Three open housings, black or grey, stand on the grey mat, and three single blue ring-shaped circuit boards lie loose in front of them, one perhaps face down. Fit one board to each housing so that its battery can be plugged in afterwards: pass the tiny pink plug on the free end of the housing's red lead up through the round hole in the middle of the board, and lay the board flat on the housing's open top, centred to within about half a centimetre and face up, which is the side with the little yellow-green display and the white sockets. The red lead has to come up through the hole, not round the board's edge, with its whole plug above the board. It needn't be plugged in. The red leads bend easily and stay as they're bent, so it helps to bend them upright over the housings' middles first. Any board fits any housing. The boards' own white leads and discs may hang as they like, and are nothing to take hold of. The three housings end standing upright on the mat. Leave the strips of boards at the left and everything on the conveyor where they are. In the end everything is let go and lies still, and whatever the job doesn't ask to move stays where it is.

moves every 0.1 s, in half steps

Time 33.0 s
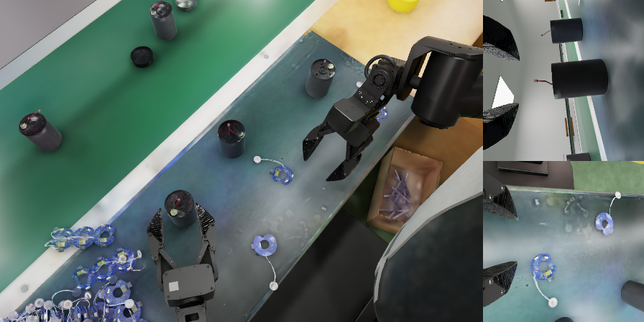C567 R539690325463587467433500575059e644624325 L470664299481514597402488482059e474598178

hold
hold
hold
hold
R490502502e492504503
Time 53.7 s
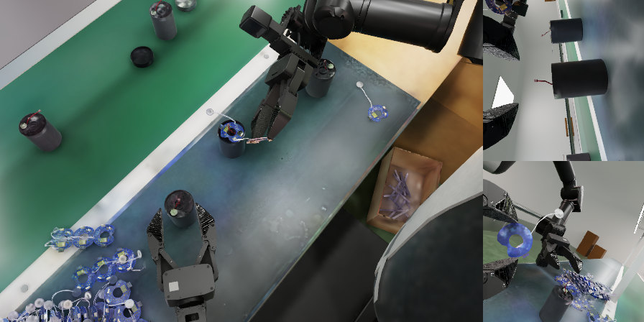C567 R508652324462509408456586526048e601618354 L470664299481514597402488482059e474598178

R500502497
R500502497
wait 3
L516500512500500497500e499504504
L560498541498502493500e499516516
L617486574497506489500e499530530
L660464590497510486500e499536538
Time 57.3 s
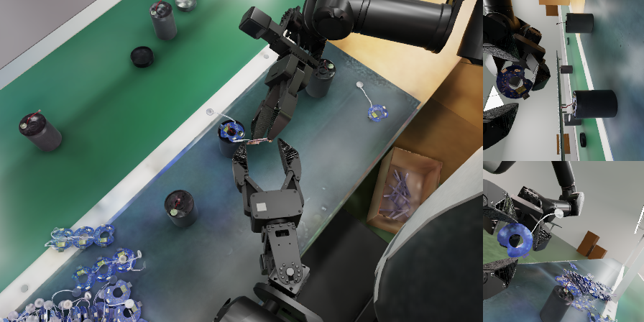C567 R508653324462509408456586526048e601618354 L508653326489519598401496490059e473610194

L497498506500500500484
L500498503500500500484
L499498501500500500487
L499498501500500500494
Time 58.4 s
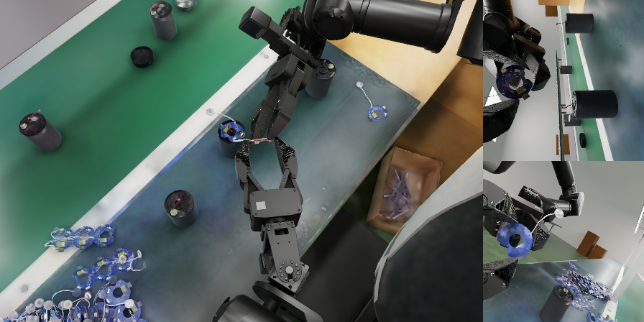C567 R508653324462509408456586526049e601618354 L508653327490519598401496490048e473610194

R501500499500500500512
R500500500499502499509
hold
hold
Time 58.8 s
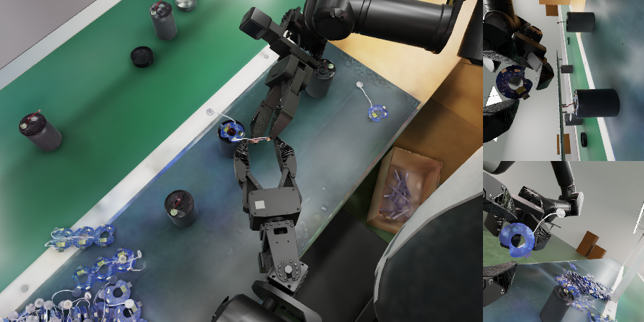C567 R508653324462508408457586526059e601618354 L507652327489519598401496490048e473610194

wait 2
R500500506
R502498510
R502498513
R502498513
R502500510
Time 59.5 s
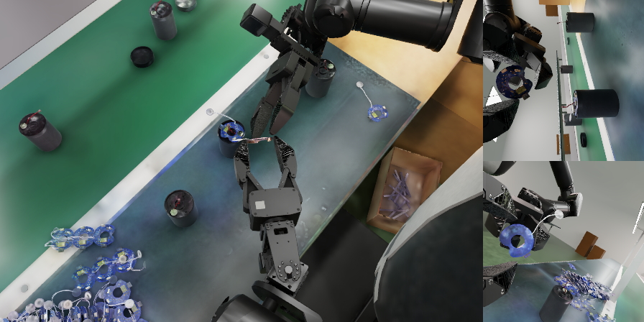C567 R508652326462508408457586525059e601617355 L508652327489519598401496490048e473610194

R502500510
R502500510
R502498510
R502498510e500486514
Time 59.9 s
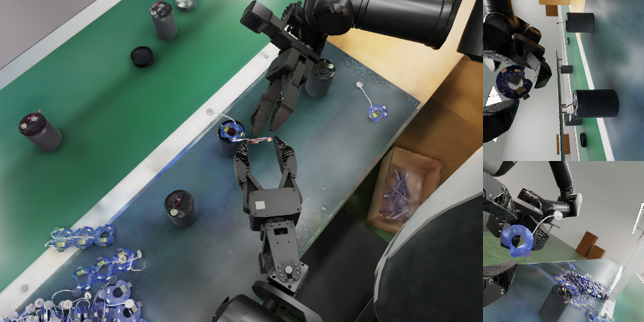C567 R508651327462508408456586525059e601617356 L508652327489519598401496490048e473610194

R502500510e499484516
R502502510
R500500508
R502498510
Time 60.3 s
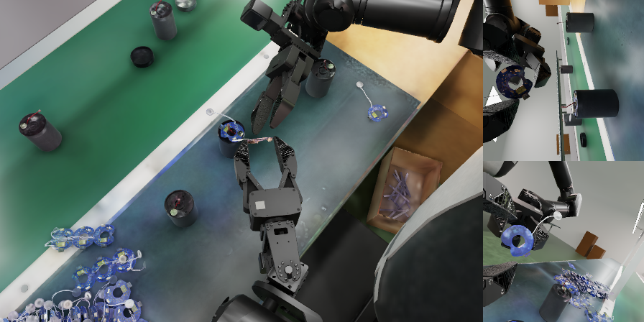C567 R508651329462508408457586525059e600615357 L508652327489519598401496490048e473610194

R502498510
R502500510
R500502506
hold
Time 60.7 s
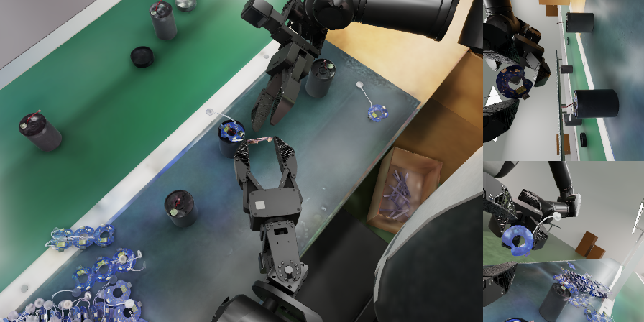C567 R509651330462508408457586526059e600614358 L508652327489519598401496490048e473610194

hold
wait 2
L497498503501498499500e501502501
L487496504501494496500e501504501
L473490510503490491500e503504503
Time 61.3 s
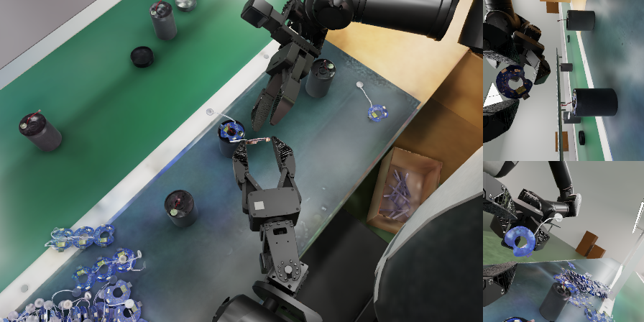C567 R509651330462508408457586526059e600614358 L506652327487519597401498487048e473610194

L458482518504484487500e501504504
L444476521504480482500e503506506
L434474520504476479500e504506504
L418472518505470474500e504508504
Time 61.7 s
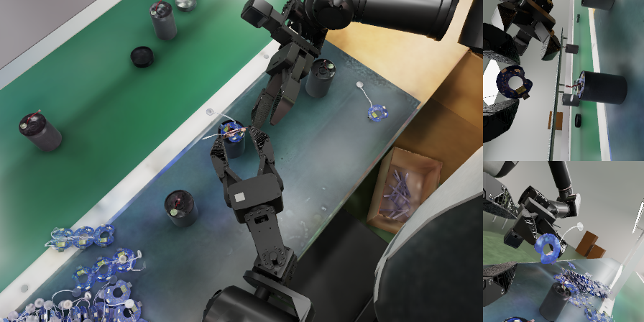C567 R509651330462508408457586526059e600614358 L494649330475521594405513472048e474611195

L411472514507466470500e504510507
L401474510505462469500e504510507
L395480505505460466500e507510507
L392484496506458462500e507512507
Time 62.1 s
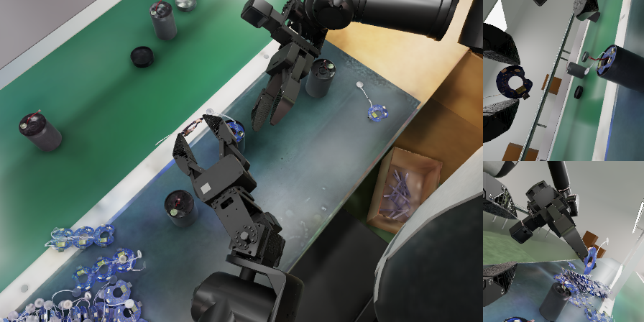C567 R509651330462508408457586526059e600614358 L474646331455528585423536448048e475613196

L389494485505456457500e509510506
L392500476503454453500e509512506
L399508469503452453500e509512506
L409516462503452450500e510512507
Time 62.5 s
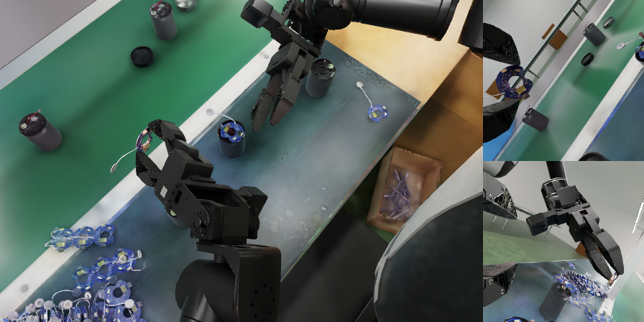C567 R509651330462508408457586526059e600614358 L453650324442546567461557428048e477615197

L423526456502456446500e510512504
L434530450502456446500e510510501
L448532447500456445500e511512503
L468538447500460442500e511512503
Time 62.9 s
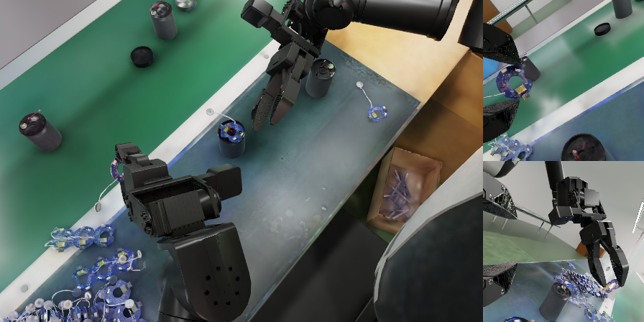C567 R509651330462508408457586526059e600614358 L443659313449570549511562422048e479617197

L482534449503462442500e511510500
L496532452502464443500e511510500
L512528456502468443500e511510500
L523522461502472443500e511510500
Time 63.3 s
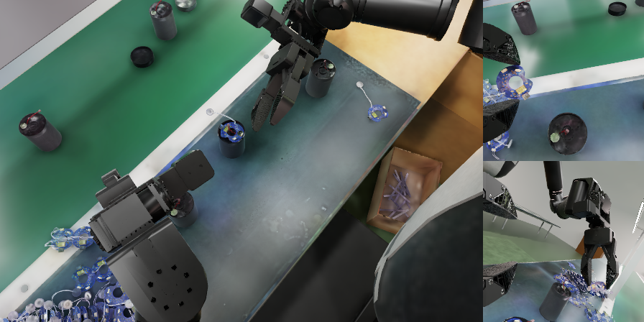C567 R509651330462508408457586526059e600614358 L445667303473588539553547430048e481619197

L530514466503474445500e510508498
L535504473503478448500e510508498
L536498477503482453500e510508498
L536492482503484456500e510506498
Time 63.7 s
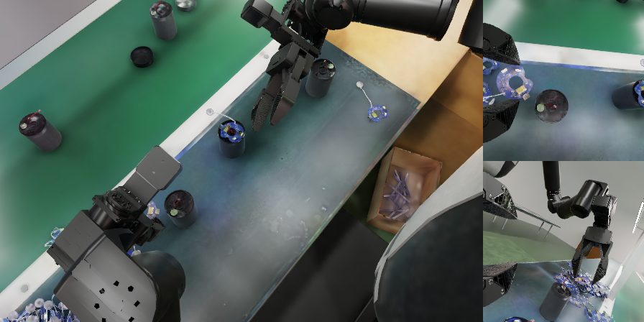C567 R509651330462508408457586526059e600614358 L454669297503593538576523439048e483621196

L538490484504486459500e508506497
L532484490505488466500e508506497
L528484491505490472500e508504497
L523484494505494477500e506504497
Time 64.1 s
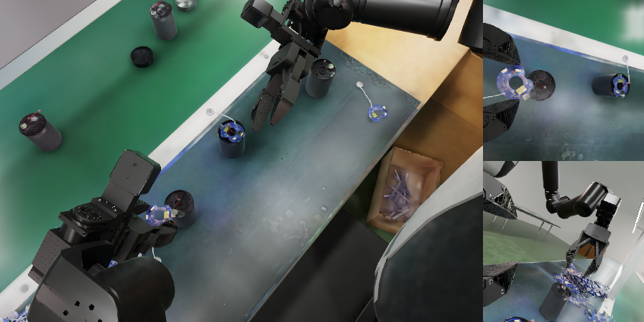C567 R509651330462508408457586526059e600614358 L462666295522589541583504445048e484621195

L515486495503496483500e503502500
L507492498501496490500e501502501
L500496503e501502501
L497496503
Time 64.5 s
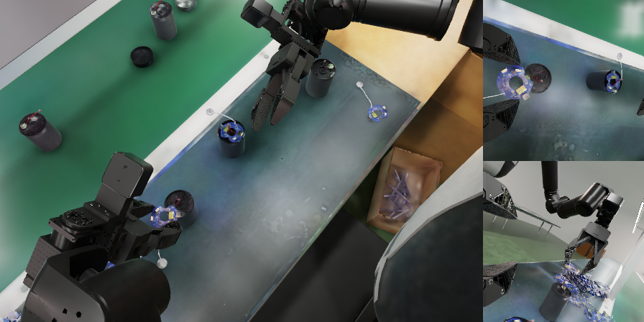C567 R509651330462508408457586526059e600614358 L464665294527587542585499447048e485622195

L497498503
L497496503
L497496503
L496498501
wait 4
L506502511
L512504520
L520506525
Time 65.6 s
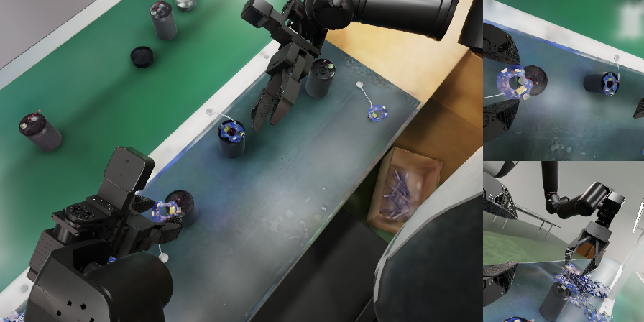C567 R509651330462508408457586526059e600614358 L465665297527587542585500447048e484622197

L516506518e487492507
L514504520e485490507
L513506518
L519506524
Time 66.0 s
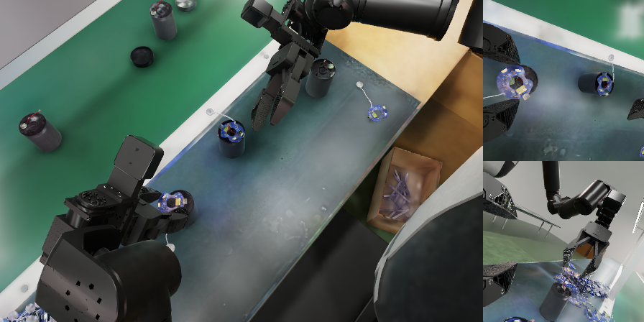C567 R509651330462508408457586526059e600614358 L467666301527587542585500447048e483622200

L516506518
L512508511
L507512507
L507520504
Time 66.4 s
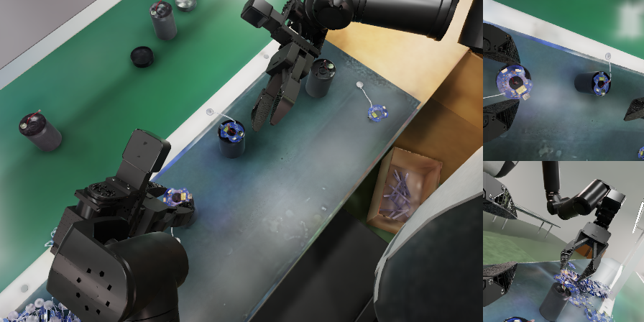C567 R509651330462508408457586526059e600614358 L469667303527586543585500447048e483623202

L504526501
L501530499e501500496
L501530499e500500494
L499528496
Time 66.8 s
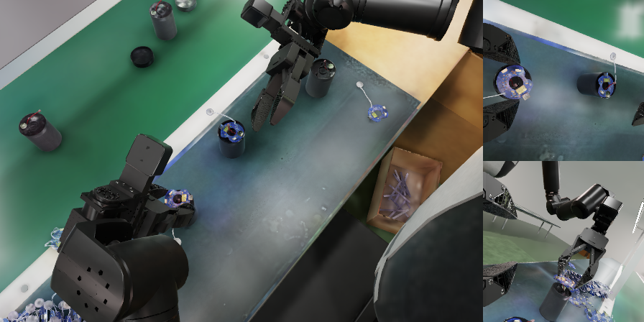C567 R509651330462508408457586526059e600614358 L468672304527586543585500447048e484623202

L500528497
L503524497
L504520499
L504512499
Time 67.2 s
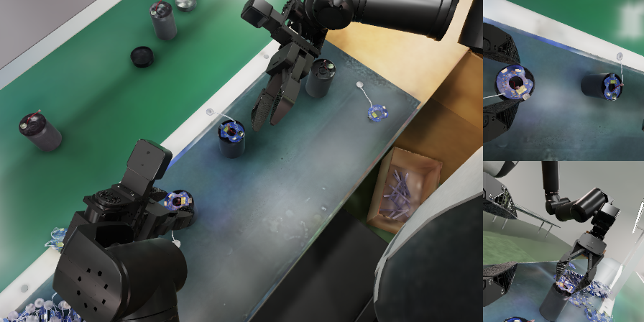C567 R509651330462508408457586526059e600614358 L467676304526587543585500447048e484624201

L506506497
L506504500500502500514
L506504500500502500512
L506504497500500500509
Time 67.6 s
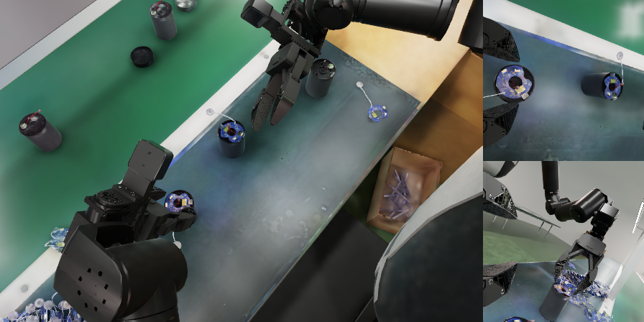C567 R509651330462508408457586526059e600614358 L468676304526587543585500447058e485624201

L506504497
L503502497
L500500500
hold
L500488500
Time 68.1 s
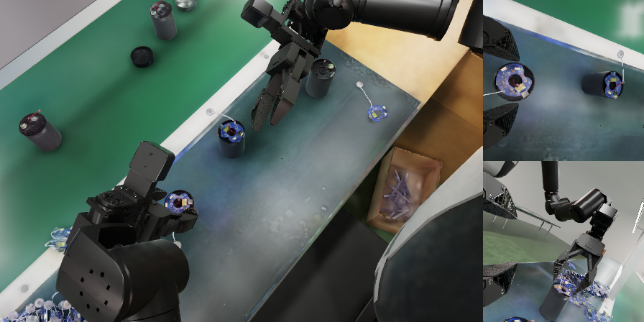C567 R509651330462508408457586526059e600614358 L468676304527587542585500447059e485624201

L500476500
L496470496
L490472490
L486472486
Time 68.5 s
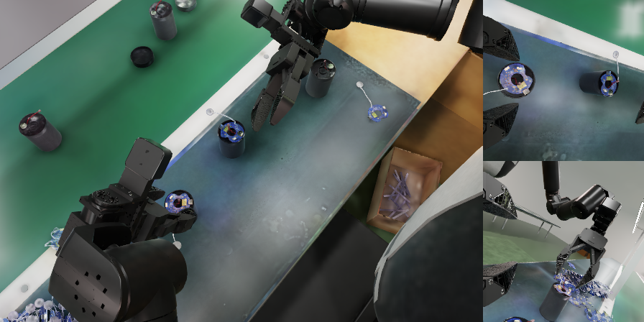C567 R509651330462508408457586526059e600614358 L468671302527587542584500446059e483622200

L486472486
L487472488
L488472486
L491482492
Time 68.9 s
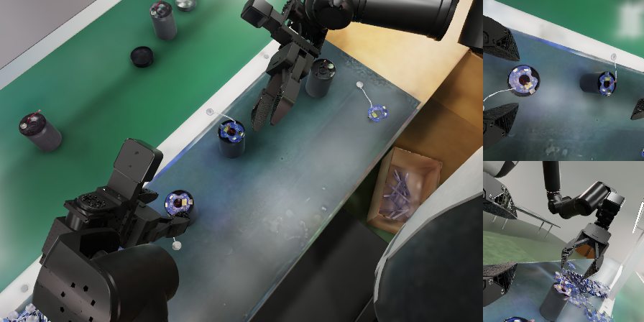C567 R509651330462508408457586526059e600614358 L466667300527587542584500446059e482621198

L494492497
hold
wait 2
R503502503501500501500e503500500
R507508510506500506500e513502498
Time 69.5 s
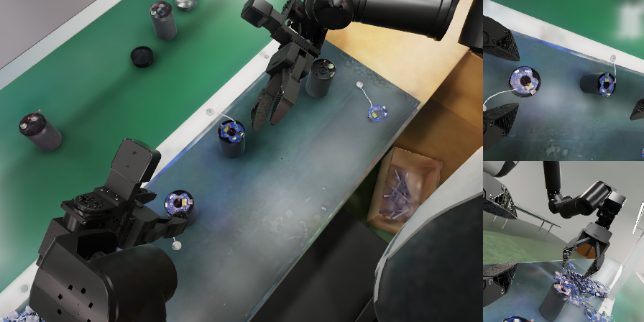C567 R509652330462509408456586527059e601614358 L466666299526587543585500447059e482620198

R519518521513502510500e528504497
R529528531517506514500e544508495
R540536539523506519500e556508491
R553542546527504521500e563508489
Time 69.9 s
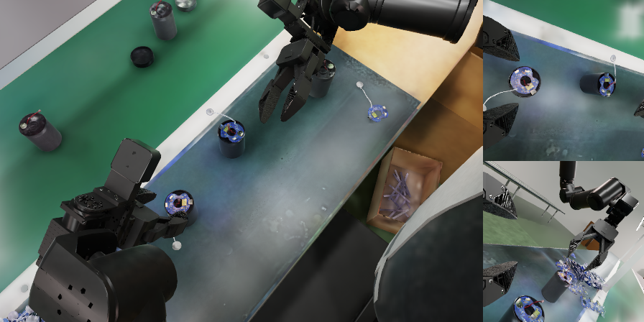C567 R515657337458517411446574540059e609615357 L465666299526587543585500447059e482620198

R566542550532502522500e570504487
R576542551539500523500e580500486
R587540551543494522500e583494486
R597536546547488520500e583486486
